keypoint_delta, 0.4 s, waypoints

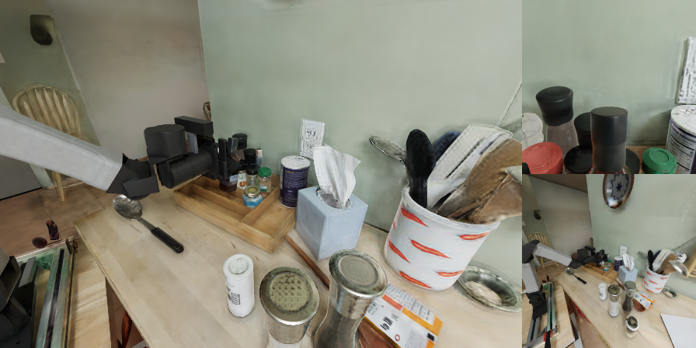R -87 260 529, 55 5 83, 83 0 -55, 36. Camera 414, 0 48 88, 100 1 0

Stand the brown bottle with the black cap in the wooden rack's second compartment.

R509516513529466480469466519
